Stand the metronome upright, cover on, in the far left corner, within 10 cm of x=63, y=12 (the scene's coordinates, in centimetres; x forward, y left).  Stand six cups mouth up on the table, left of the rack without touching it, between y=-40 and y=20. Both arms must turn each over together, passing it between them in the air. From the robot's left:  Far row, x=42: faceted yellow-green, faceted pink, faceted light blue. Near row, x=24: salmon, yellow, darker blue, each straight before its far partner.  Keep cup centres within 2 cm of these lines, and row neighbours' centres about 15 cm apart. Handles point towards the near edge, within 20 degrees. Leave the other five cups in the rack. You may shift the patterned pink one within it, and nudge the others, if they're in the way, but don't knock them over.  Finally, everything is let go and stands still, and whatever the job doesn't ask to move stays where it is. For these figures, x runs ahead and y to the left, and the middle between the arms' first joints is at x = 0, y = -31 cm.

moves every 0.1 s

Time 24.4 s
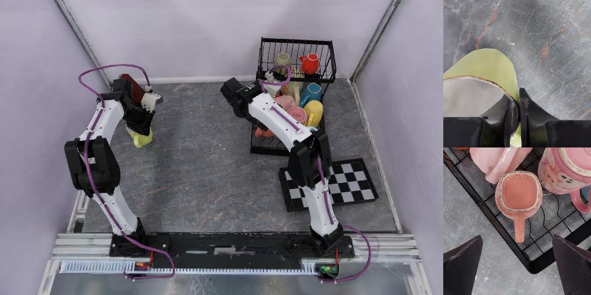C560 R527702395548571551572500431081 L418716392525592531581498441007

R501500497 L501498505503500498493
L502498502
R498499501 L503498500
R498499502 L504498500
R498499502 L503498499
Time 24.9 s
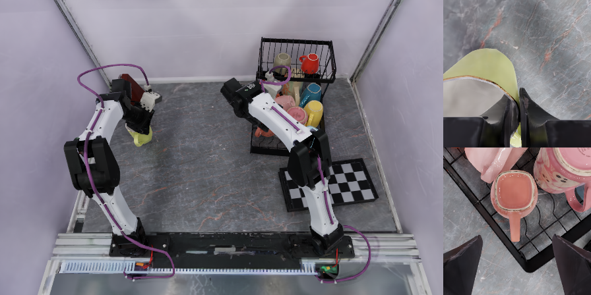C560 R528702394549571550572499431081 L418716393526591533581499441007

R498500502 L502498499
R498501501 L501498499
hold
hold
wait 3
R505509511502499503500 L500505501501500501493
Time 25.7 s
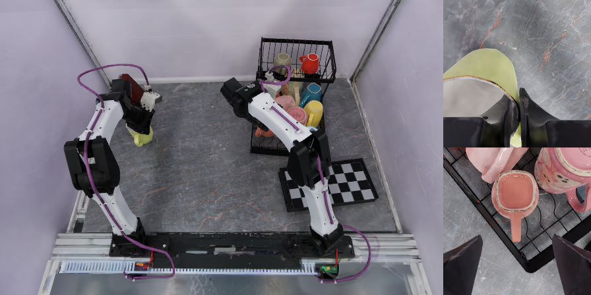C560 R528702395549571550572499431081 L419716393527591533581498441007

R510519521503498504500 L501511503
R517528525502498504500 L501517502
R521527524501498503500 L501519503
R516521521501497503500 L501514504
R513520517501497503500 L501508505
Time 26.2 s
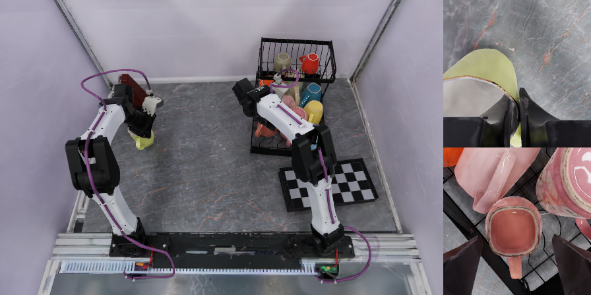C560 R536712402550571550570500429081 L419721392527591532581497441007

R506514510500496502500 L501505505
R501509504499496502500 L501505504
R497504501499496502460 L501505502500500501530
R496503499499497502460 L500504501499500501530
R497503498498497501460 L499505500498500500527
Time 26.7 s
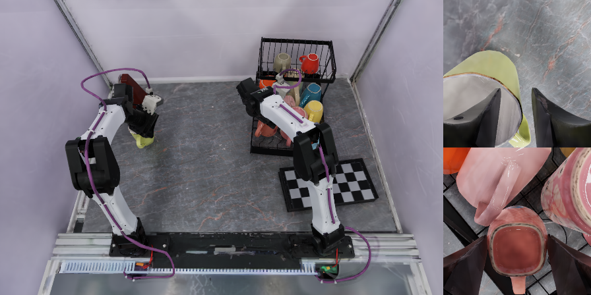C560 R537715405548571551571502430068 L419721394526589536581500441035

R499503496498497501460 L500506496497500500500
R499503496498498501460 L500505496496500500500
R499503496498499501460 L500505496496500500500
R499503496 L500505496497500500500
R499493488 L501489492495499499500
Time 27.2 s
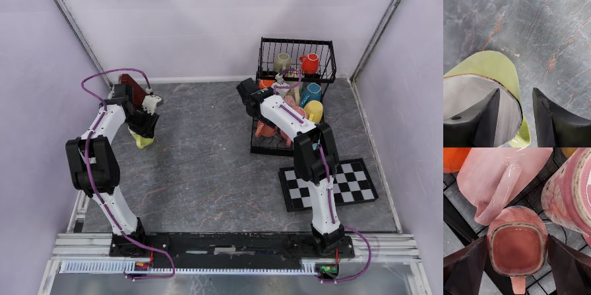C560 R537715405548571552572502431068 L419721394526590535581499441036

R499482480497500501490 L503471490494499499500
R495472474498498504490 L513452491496495491500
R493461472500498506490 L524441494499491484500
R485442469506496515490 L541448487499486472510
R475425470513494524490 L555452481499483462510
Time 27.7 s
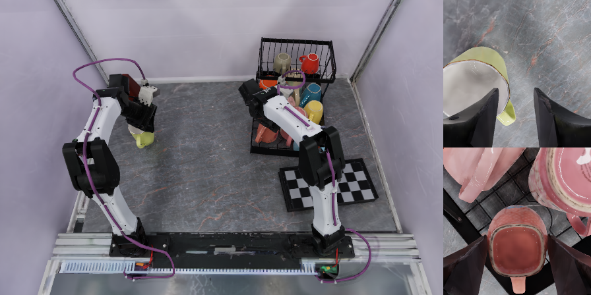C560 R537712398543577547574500433068 L422710394532588534584491446039

R467418467519491535490 L564453478500481457514
R462418467523490541490 L568456477500480454508
R459428468524489545490 L567456479500481453513
R455437471524489548490 L565454481499483453508
R453442474523488550490 L561448482498486453510
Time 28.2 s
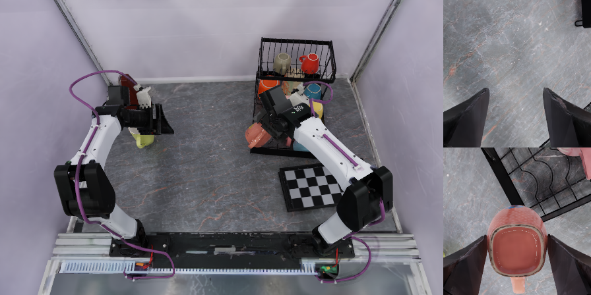C560 R530693379505579561573539444068 L442700383558569542581451469060

R452440475523488551490 L559444481497488453506
R454432477523488553490 L555441478495492453500
R455425478524488555490 L551440475493496454500
R459422478524488556490 L545437473492500455500
R461421477523488556490 L541436471491503457500
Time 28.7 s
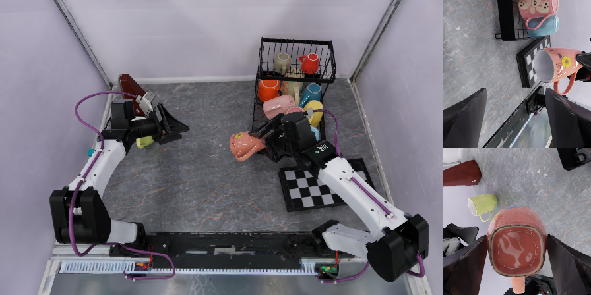C560 R519686361457559568545580460068 L462685372581537546547412488065

R468428481521490548490 L536437470491505459500
R474434485519492541490 L533437469492507461500
R480438495517495530490 L530440469492507463500
R485442501516497523490 L528442469493507464500
R488444506515498518490 L528453476494507471500
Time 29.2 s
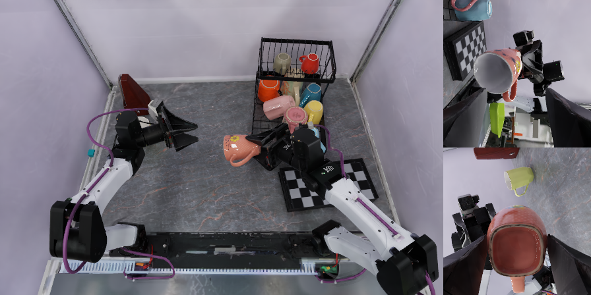C560 R514681356439540568522592467068 L474672362592507539506400503065

R490448506514499515490 L528463483495507477500
R491452505513499513490 L519471492499504485500
R492454504512499512490 L509482499500501490500
R493456504512499511490 L501490502501498494500
R494460503512499509490 L498493502501498496500
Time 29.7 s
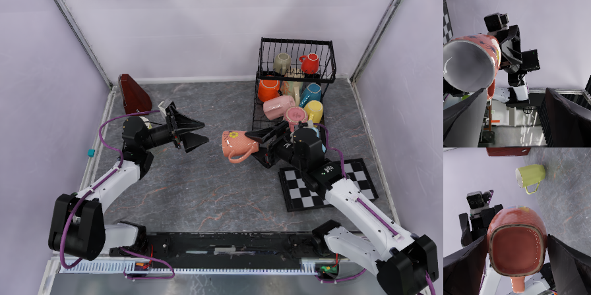C560 R513678356437535569517593469068 L481665358595495532492401508065

R495464503511499508490 L498495502501498498500
R496470503509499506490 L498497502501498498500
R497479503507500504490 L499498502502498499500
R498489502504500502490 L499499502
L499499502
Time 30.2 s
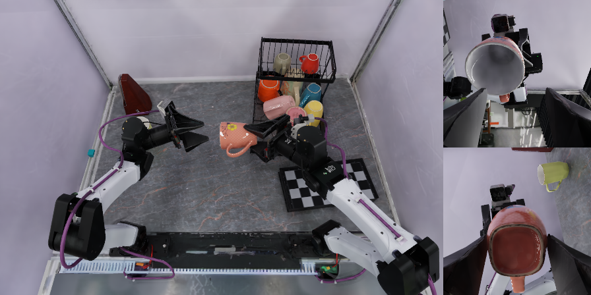C560 R511668357434522571510597479068 L481663359594493533490401507065

R501504501
R502505501
R502505501
R501505501
R501505501
R501505501
R501505501
R501505501
R501505501
R501505501 L511499502500499500500
R501505500 L521498503499498500500
R501505500 L532496503
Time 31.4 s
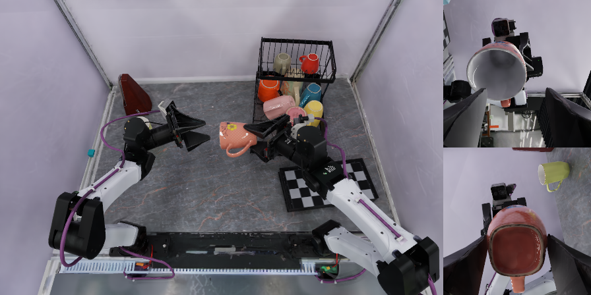C560 R511668357434522571510597479068 L482664360593493535490401507065

R501504500 L537492501
R501504500 L535487503
R500503500 L531484505503498500500
R500502500 L529485505503498500500
R500502500 L528485504502500500500
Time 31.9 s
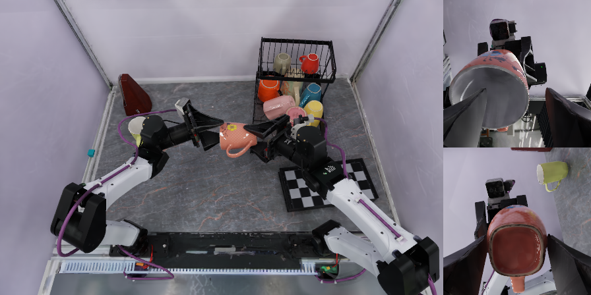C560 R511668357434523571510597478068 L496663359594494534491401508065

R500502501 L520488503502500500460
L512490502502500500460
L505491501502499499460
L504491499502500499473
L504490499502500499477
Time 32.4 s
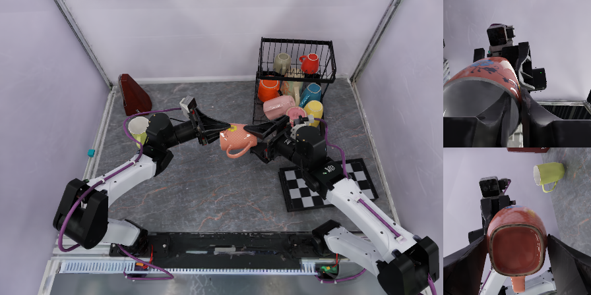C560 R511670357434525571512597477068 L499662361593494536491401508010

R500497500 L504491497502501499490
R500497500 L504492497504502500491
L504494496504502500492
L504496496504502501492
R499503496498498499518 L503498495503502501492
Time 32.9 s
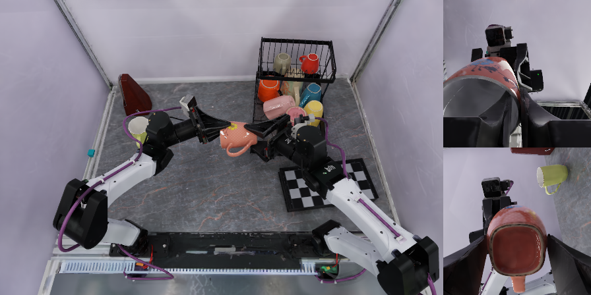C560 R512668358435523572510597479068 L499661361593494536490401509009

R499504495498497499518 L503498496503501500492
R516506496496499498517 L486504495503502503492
R533508498495501496500 L466508499500501504495
R538519515490510487487 L451526501501498513495
R536530533485519478487 L442543500502494522495
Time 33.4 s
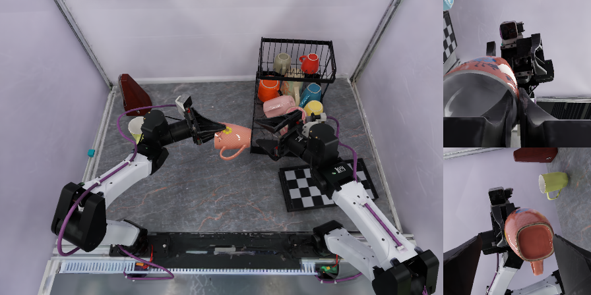C560 R520666360439523576509597478078 L493665362593501536500400502006

R520544544478522470477 L443554493504492529495
R515556552473525465486 L446559487506493533495
R517566551471528462477 L445562484505494536495
R522566546473530461486 L443566486504494538495
R527560541477532460490 L438565487502494540495
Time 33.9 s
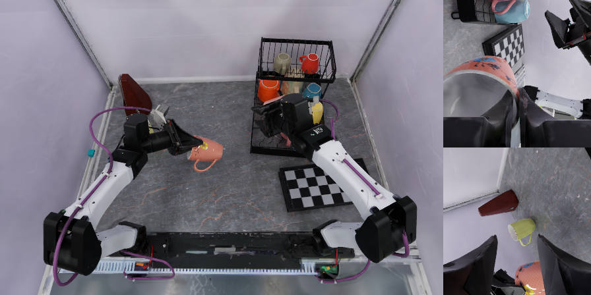C560 R520677382472555579528583451047 L474684359583533545541409492006

R530557538479533460500 L435560486501495541495
R533560535481534459500 L431549485500498542495
R537561530482535458500 L429538486500500543495
R538560527483534459500 L426527487499501543495
R537555524484533460500 L424525487497502544495
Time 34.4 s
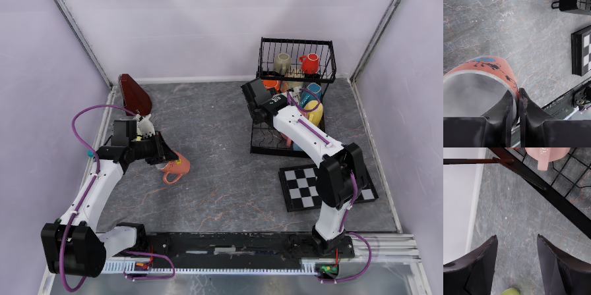C560 R521695403521568570531563429047 L450701356555569548581443488006

R536549518486528468500 L422526486494502544495
R537544511488524474500 L420526486492501545495
R535530495489516480500 L424525488492500542495
R532515488491511483500 L428522490494498539495
R527506483492506485500 L447526492495497527495
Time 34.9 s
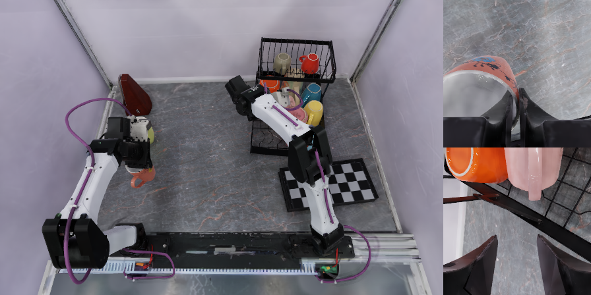C560 R524706412544568559523555420047 L426709354517589542598489483006

R525504483492504486500 L463532492496495517495
R523506483492503486500 L477529491496494508495
R522507484492502487500 L485522493496493504495
R519507485492502488500 L489509498499492502495
R516507486492501490500 L490503501501492501495
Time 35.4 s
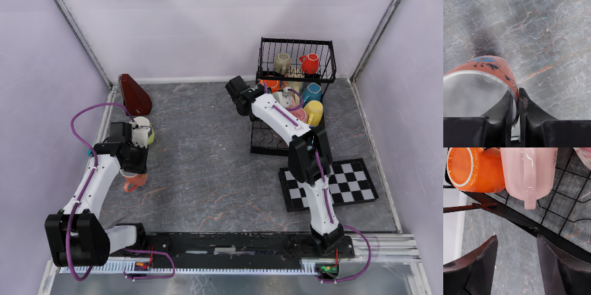C560 R527706410550565557524553419047 L421716352509592539598499480006

R512507487492500492500 L491503500500492500495
R509507489493500494500 L492504499500492500495
R505505492495500496500 L493504498500492500495
R503503495497500498500 L496504498499494500495
R500501498 L498502497499496499495
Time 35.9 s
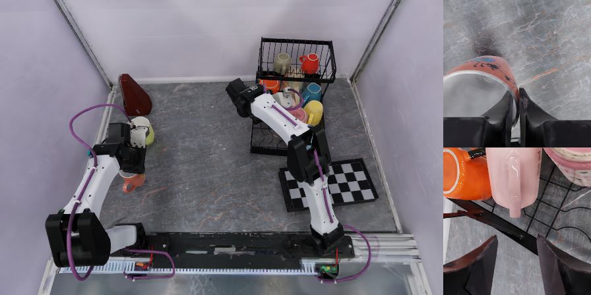C560 R530707408554565553527546415047 L419717352506592539599500485006

hold
hold
hold
hold
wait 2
R503507510502498502500 L501502502501499500495
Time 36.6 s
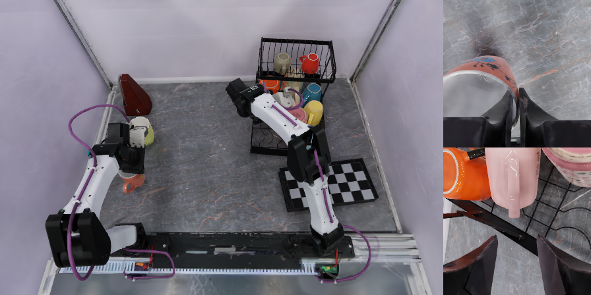C560 R530707407554565553527546415047 L418717352506592539599499488006

R507514518503497503500 L501505504503498500495
R512521522502497503500 L501508505504496500495
R518524521501498503500 L500509506505496500495
R516520520500498503500 L500507507505496501495
R512522517499497503500 L500506507505497501495
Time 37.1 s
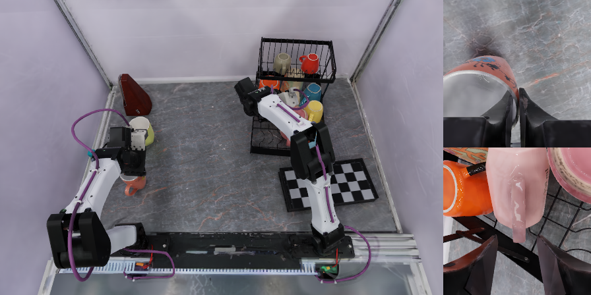C560 R536713414554564554526549417047 L418721352505591540600499492006

R510523514498497502500 L500503507505498501495
R510527512497497501500 L500502506503499501495
R507524507497497501500 L501502504
R504519503497497501500 L501502503
R500512500498497502460 L501502503501500501531
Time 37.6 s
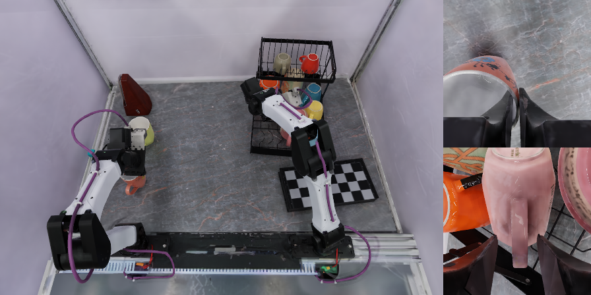C560 R540717418554565554526548417041 L418721353503590543600499494007

R498509499498497502460 L501502503501500501531
R499509499498498502466 L501502502501500500527
R499508498498498501488 L502503498
R499508498498498501488 L502504496
R499508498498498501488 L502503496
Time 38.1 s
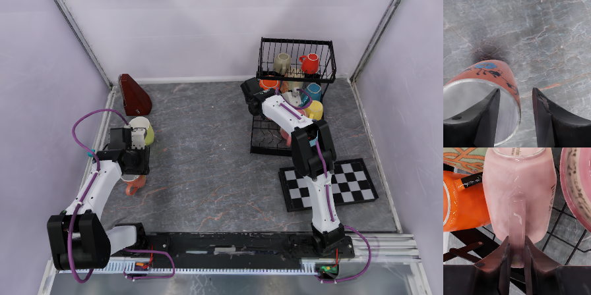C560 R540718418553564555527549417014 L418721354502589545600500494036

R499508498497498501490 L502502497
R496498493497498501490 L503486494497500499500
R493488487496499500490 L504470490495500498500
R489476483495496497490 L514451497499498491505
R487464479494494495490 L523436507504495483505
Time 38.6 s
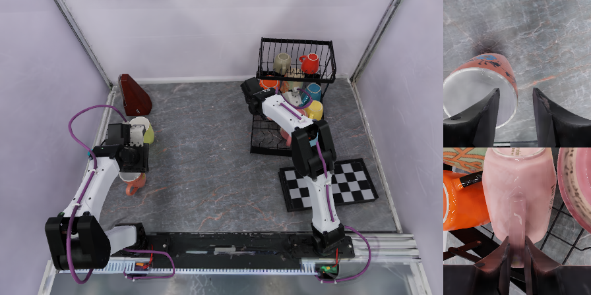C560 R540717418553565554527548416014 L418716353503590543600499495037

R482448473494486491490 L541440514509492471513
R476435467494478488490 L554448515511491462510
R468425453500472498490 L562455515511490456515
R462416443505470509490 L564454518513490453509
R464417437512472522490 L563449523514490452514
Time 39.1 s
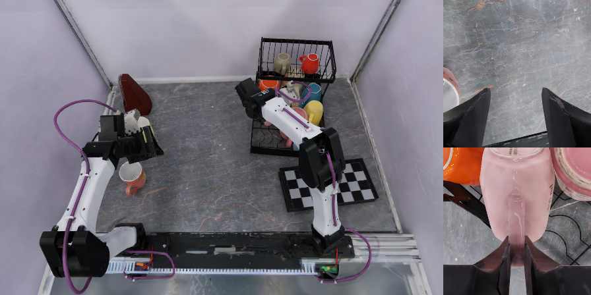C560 R531705402540570559550537422014 L436698360531576558591459506058

R469420443516477530490 L561448522513491451508
R464430451517480535490 L558445521512492450506
R455436458517482538490 L556441521511493450500
R442438469518483542490 L552436520510494450500
R431437473518484546490 L549431520510494450500
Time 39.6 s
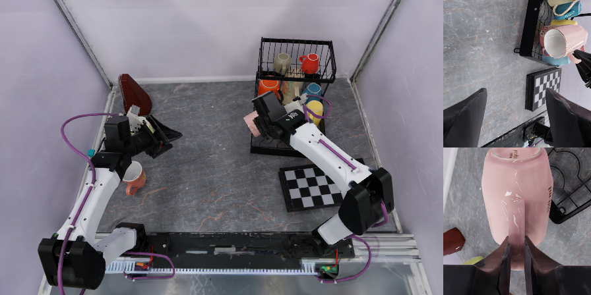C560 R522690380500572569549560437014 L455685366555546569555417511065

R425435478518486549490 L545431518510495451500
R424432481518488551490 L542432516510495452500
R434436485517490545490 L539446517508497462500
R444439487515492539490 L534461521505497471500
R461441495514495530490 L520474520504497482500
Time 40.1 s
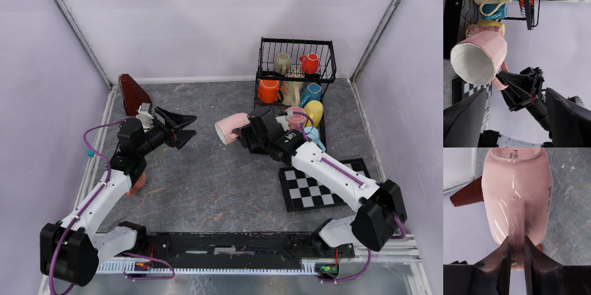C560 R502686370466563570531577445014 L472672371567517572514401510065

R474443501514498524490 L508482515503496489500
R483444504513500520490 L499483509505496494500
R487447504513500518490 L498485505506497497500
R488449503512500516490 L498489504505498498500
R489450503512500516490 L498491503504499499500
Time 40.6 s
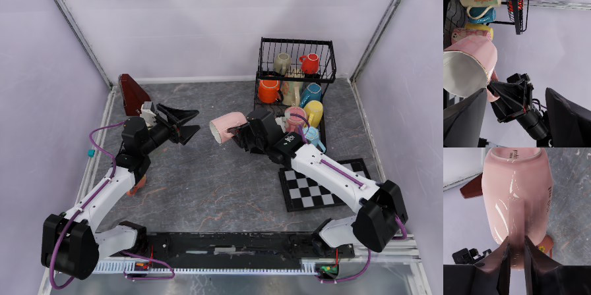C560 R499683370461559571525581447014 L473669373566511574507401509065

R489452504512500514490 L498493502504499499500
R490461504510500512490 L498495502
R492473505507500508490 L499497501
R494483506505500505490
R496489505503500503490
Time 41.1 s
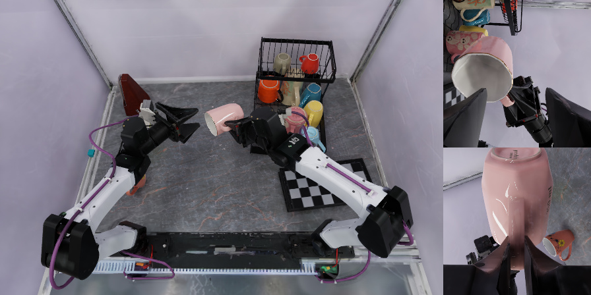C560 R497674370455548575516587454014 L473667374566508575505400506065

R497492504
R498495503
R499498502
R500501502
R500504501
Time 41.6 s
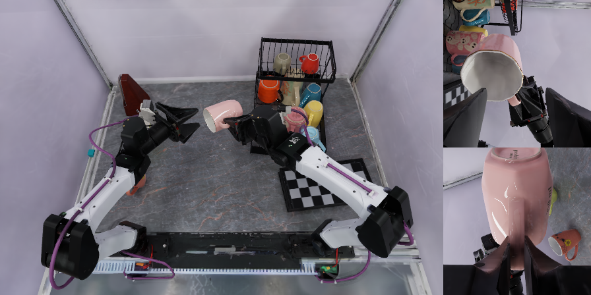C560 R496671371454545576514589456014 L473667374566508575505400506065

R500505501
R500505501
R500505501
R501503500
R501502500
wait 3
L509502504
L518502508500499500500
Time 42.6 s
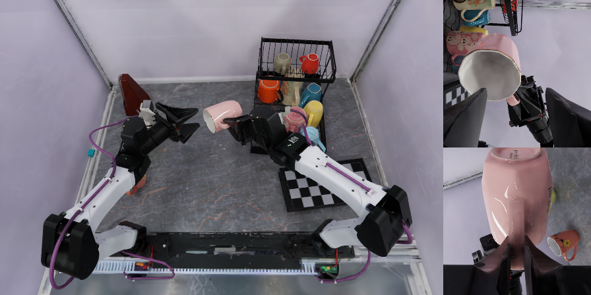C560 R496672371454546576515588455014 L473668374566509575506400507065

L526503511
L531499513
L527490516504499499500
L523480519505498498500
L521477520506499497500
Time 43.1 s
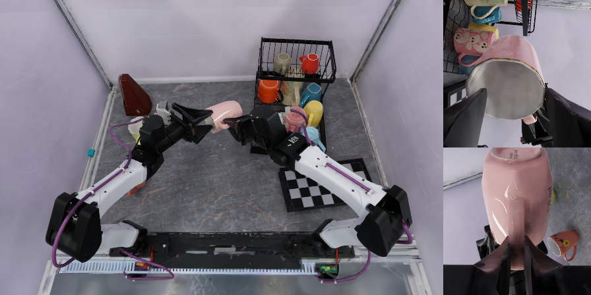C560 R496672371455546576515588455014 L483675377566515574509401512065

L520477519506499497500
L515479514505499497460
L509480509505499497460
L505479505505500497460
R499496501 L503486504503499498472
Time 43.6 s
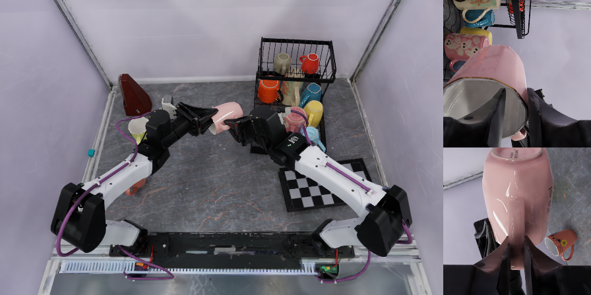C560 R496674371455548575516587454014 L487671381566511574508401508017

R499496501 L503488504502500498477
R499495501 L502493503501499499490
R500496501 L502496503501500500492
R500497501 L502497502501500501492
R500497500 L502498502500500501492
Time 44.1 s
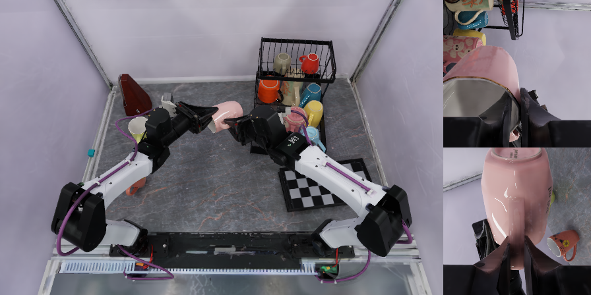C560 R496673371455547576515588454014 L488669382566509575506400507009

R501500498500499499537
R501502497500499498537
R509498483499497496534 L487507489499503505492
R518498469498495493500 L473506479499506507494
R534502468500487484509 L466517481499513520494
